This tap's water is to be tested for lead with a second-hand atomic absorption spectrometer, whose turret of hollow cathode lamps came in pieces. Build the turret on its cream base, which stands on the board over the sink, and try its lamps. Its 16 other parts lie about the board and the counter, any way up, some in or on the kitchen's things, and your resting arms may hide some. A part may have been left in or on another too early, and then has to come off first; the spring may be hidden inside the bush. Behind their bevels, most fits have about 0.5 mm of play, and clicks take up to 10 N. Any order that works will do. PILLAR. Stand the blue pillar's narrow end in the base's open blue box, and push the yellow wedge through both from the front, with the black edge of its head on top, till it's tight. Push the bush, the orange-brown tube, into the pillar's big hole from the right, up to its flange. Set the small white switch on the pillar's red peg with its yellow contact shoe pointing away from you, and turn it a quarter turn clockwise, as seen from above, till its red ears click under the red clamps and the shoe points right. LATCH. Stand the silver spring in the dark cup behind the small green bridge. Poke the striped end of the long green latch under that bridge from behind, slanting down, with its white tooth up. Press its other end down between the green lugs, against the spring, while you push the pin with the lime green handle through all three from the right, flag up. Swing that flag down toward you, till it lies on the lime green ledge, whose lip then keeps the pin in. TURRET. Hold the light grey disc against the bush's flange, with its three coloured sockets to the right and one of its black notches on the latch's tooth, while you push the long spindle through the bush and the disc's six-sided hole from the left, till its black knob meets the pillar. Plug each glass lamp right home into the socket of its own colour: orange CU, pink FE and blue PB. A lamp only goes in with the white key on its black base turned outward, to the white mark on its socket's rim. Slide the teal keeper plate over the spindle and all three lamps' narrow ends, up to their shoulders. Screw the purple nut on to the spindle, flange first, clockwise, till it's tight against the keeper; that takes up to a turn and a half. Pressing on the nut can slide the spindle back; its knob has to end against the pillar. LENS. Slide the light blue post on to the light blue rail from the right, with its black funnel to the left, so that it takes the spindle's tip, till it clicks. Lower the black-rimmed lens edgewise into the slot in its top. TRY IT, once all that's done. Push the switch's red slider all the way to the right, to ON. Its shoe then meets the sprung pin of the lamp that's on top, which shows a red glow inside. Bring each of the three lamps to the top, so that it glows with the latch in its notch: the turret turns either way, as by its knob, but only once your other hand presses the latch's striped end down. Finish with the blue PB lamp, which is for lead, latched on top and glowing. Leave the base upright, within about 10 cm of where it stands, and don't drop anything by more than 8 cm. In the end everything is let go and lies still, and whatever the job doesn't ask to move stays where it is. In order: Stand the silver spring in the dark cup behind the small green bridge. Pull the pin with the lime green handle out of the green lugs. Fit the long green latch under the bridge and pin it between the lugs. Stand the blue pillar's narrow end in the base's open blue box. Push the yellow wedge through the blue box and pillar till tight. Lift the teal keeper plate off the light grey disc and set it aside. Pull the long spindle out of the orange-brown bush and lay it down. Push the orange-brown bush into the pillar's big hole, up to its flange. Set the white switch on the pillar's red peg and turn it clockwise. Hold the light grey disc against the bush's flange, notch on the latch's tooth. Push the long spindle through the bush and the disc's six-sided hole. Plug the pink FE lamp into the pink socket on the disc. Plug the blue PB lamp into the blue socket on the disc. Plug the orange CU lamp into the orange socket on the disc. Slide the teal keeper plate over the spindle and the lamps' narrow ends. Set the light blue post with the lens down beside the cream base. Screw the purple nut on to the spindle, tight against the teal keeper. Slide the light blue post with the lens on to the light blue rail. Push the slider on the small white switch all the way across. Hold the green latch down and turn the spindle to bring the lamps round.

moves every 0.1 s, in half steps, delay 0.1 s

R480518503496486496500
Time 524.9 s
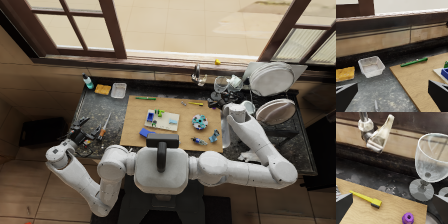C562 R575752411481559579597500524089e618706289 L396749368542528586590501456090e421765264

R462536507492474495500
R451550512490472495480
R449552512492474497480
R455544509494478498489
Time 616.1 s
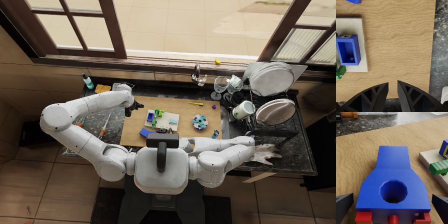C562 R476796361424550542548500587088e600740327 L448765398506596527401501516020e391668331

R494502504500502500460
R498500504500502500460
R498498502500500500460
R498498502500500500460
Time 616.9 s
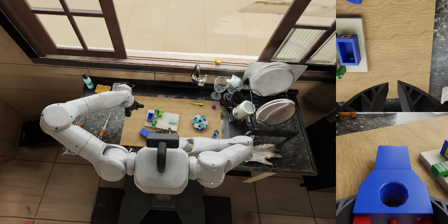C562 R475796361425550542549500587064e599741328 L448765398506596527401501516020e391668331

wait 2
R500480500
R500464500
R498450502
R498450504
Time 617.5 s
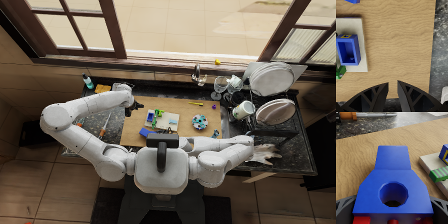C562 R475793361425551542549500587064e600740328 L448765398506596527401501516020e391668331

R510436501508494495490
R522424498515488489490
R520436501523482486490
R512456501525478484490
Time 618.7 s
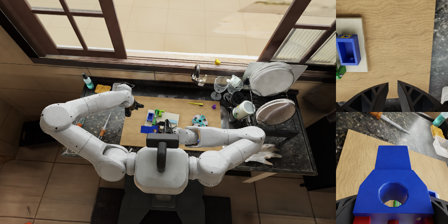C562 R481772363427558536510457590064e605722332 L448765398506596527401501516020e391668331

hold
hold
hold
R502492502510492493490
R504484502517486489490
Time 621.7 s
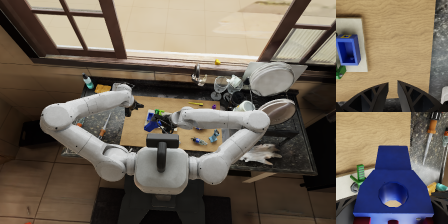C562 R482759373436573524426433507064e599694341 L448765398506596527401501516020e391668331

R496496522521472486490
R496496524521472486490
R494496525519472487490
R492496525519472487490
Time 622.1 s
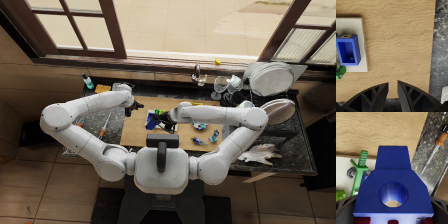C562 R481758377438576521421442480064e596691343 L448765398506596527401501516020e391668331

R492496525519470489490
R492498525519470489490
R492498525519472489490
R490500523519470489490
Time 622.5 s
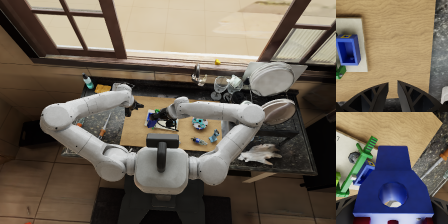C562 R480758381441579518424454454064e592688346 L448765398506596527401501516020e391668331

R488500523519470491490
R488500525517470491490
R488502523517470491490
R488502525517470491490
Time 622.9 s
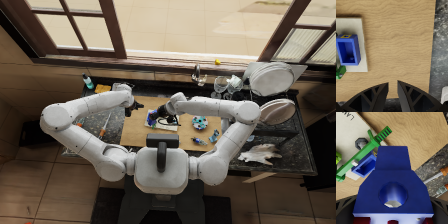C562 R478758385444581516434468432064e588687349 L448765398506596527401501516020e391668331

R485502521515468491490
R484502523517468491490
R484504523517468491490
R483506521516468493490
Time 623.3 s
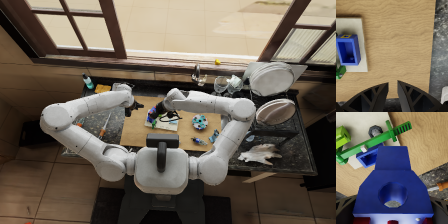C562 R476759389447584513451482414064e583686352 L448765398506596527401501516020e391668331

R483506521516468493490
R483506521516468493490e461474511
R483508519514468493490e457468511
R487514521510480493490
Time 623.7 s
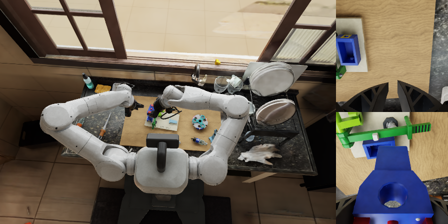C562 R473761392449585509473494404064e577685355 L448765398506596527401501516020e391668331

R487516519506492498490
R487514513
R491514509
R491512509500498500490
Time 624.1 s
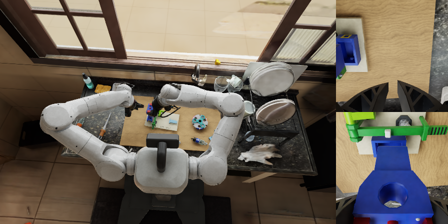C562 R471763395450586509480499402064e572683356 L448765398506596527401501516020e391668331

R491510509e482496505
R491510509502498500490
R493508511
R495504508
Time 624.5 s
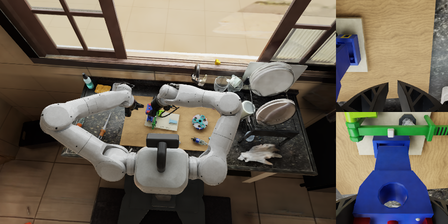C562 R469766396451587509482500402064e570683357 L448765398506596527401501516020e391668331

R496502504
hold
R496500502
hold
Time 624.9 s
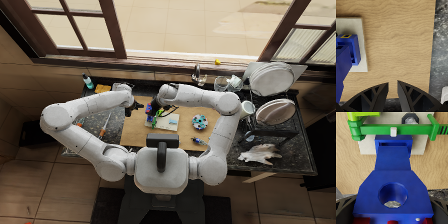C562 R469766397451587509482500402064e569684358 L448765398506596527401501516020e391668331

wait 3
R500502498
R500506496
R500506496
R502504498
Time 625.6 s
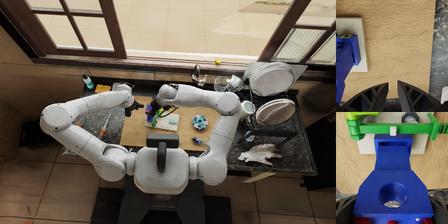C562 R469767397450586509482500402064e569684358 L448765398506596527401501516020e391668331

hold
hold
R502504502500498500490
R504508502
R504510502
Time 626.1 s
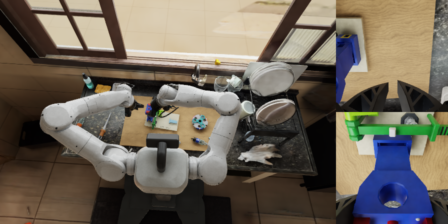C562 R469768397450586509483500402064e569684358 L448765398506596527401501516020e391668331

R502510500
R502512502
R502512502
R502508502
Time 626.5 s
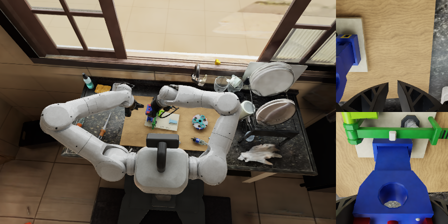C562 R469769397450586508483500402064e569685358 L448765398506596527401501516020e391668331

R502506500
R502504500
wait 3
R502510500
R502516500
R500518500
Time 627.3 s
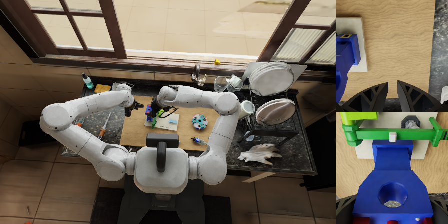C562 R469771397450586509483500402064e569686359 L448765398506596527401501516020e391668331

R500516500
R500516500
R500516500
R500512500
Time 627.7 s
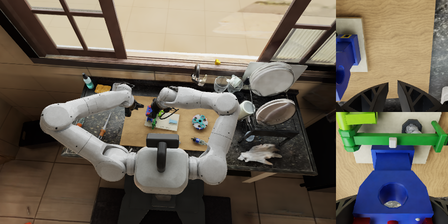C562 R469774397450586509483500402064e568687359 L448765398506596527401501516020e391668331

R502506500
R502504500
R502504500
R502504500
R502504500
R502504500
R502504500
R502504500
R502504500
R502504500
R502504500
R502504500
R502504500
R502502500
R502500500
R502500500500498500516
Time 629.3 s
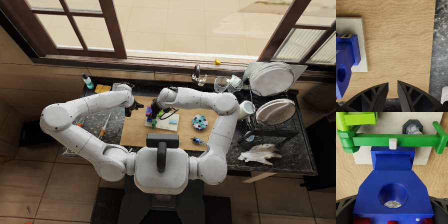C562 R469774397450586509483500402064e568688359 L448765398506596527401501516020e391668331

R502502500500498500516
R502502502500500500513
R498498500
hold
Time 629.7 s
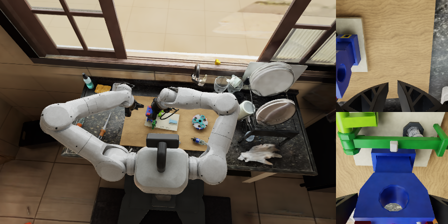C562 R469775397450586508483500401078e568688359 L448765398506596527401501516020e391668331

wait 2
R510478499
R522460496
R528448496
R528448494
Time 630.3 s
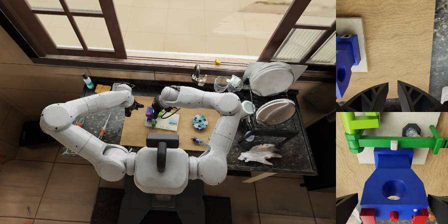C562 R472770397450586508483500401078e571685357 L448765398506596527401501516020e391668331

R534472502498514496500
R541498509493530492500
R549512509493534492500
R553510510495534492500
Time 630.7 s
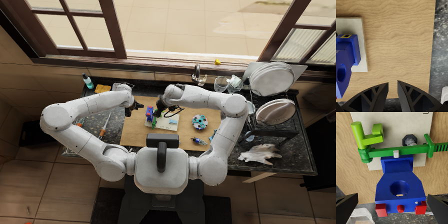C562 R480766398455588513469498405078e576682354 L448765398506596527401501516020e391668331

R563514512495534492493e519480481
R569514515497534492493e519476479
R547510511500520494500
R545510509498518496493
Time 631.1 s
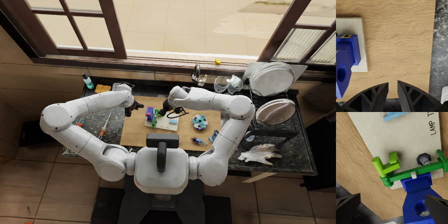C562 R491769400463591520448498415072e581680351 L448765398506596527401501516020e391668331

R559514512498526494494
R553512512500522496500
R551512510500520498493e513488485
R563514514500526496493e517488481
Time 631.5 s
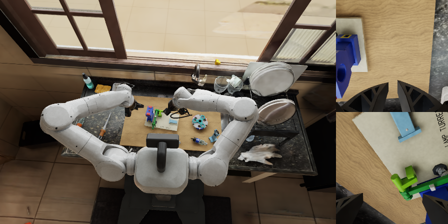C562 R501771403468592525435498424065e584680348 L448765398506596527401501516020e391668331

R561514514500524494500
R557514512500524498493
R563514516500526498493
R559514512500522498500
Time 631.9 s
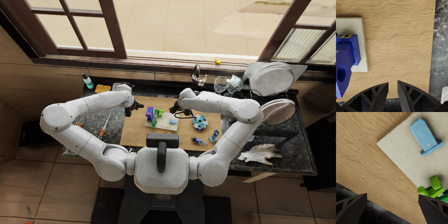C562 R513774406476592530422500437056e588679345 L448765398506596527401501516020e391668331

R559512514502524498493
R567514513502528498493
R559512512502524498500
R557514512502524498494
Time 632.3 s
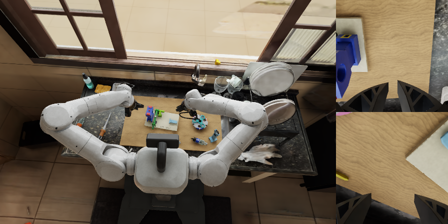C562 R526777409483592534412502452048e593681342 L448765398506596527401501516020e391668331

R563514514504528500495
R555514510504522500500
R555514510502524500500
R563516514504530500500
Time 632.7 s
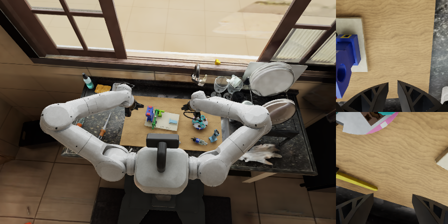C562 R537779412490591539405503468044e596683339 L448765398506596527401501516020e391668331

R551514510504522500500
R547514507504522500500
R551512510506528500500
R540512505502522500500
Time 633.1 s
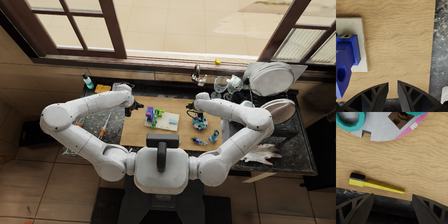C562 R548781415498590544401504486044e599685337 L448765398506596527401501516020e391668331

R534510506504520502500
R533508508506520502500
R530512502504520502500
R520508501502514502500
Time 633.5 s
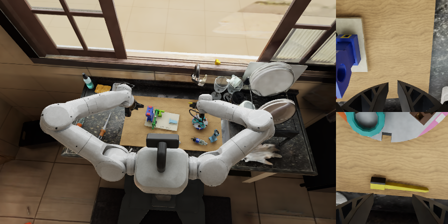C562 R555783416504588547400503502044e601687336 L448765398506596527401501516020e391668331

R514510503502508500500
R510512505502506500500
R510514505502506500500
R508512505502506500500
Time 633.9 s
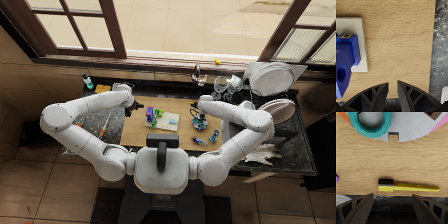C562 R558785417506587549400502508044e601688336 L448765398506596527401501516020e391668331

R508512505500506500500
R508510505500506500500
R504506504
hold
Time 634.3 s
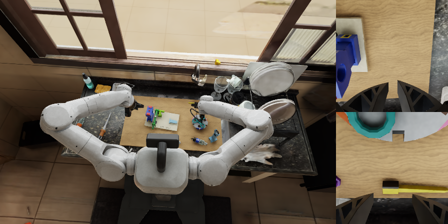C562 R559787418508587549401502512044e600689337 L448765398506596527401501516020e391668331

hold
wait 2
R505518510500502498500
R507530516
R505534514
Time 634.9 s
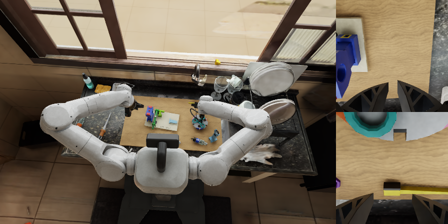C562 R560789420509587549401503513044e599690338 L448765398506596527401501516020e391668331

R503520510500502500500
R501518508
R501516510
R501516508
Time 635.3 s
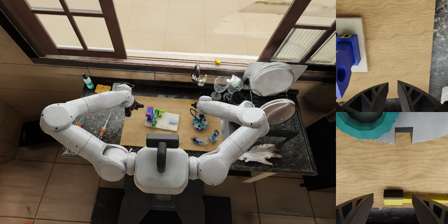C562 R561793422510587549401503515044e598692341 L448765398506596527401501516020e391668331

R500508506
R498508504
R498510506
R501512508
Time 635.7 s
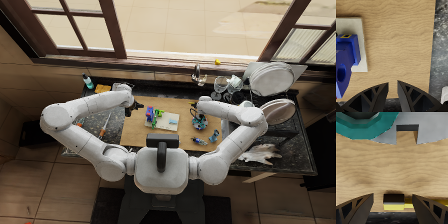C562 R561796423510587549401503515044e597693343 L448765398506596527401501516020e391668331

R501512508
R498508506
R498504502500498500460
R498500502500500500460
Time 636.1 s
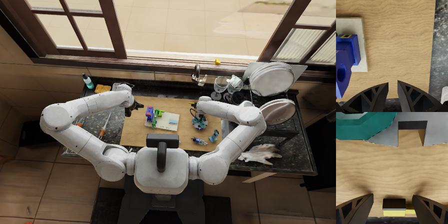C562 R561798424510587549401503515037e596694344 L448765398506596527401501516020e391668331

R498500500500500500472
R500500500500500500477
R500500500500500500477
R500500498500500500477
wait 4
R500482500
R500466500
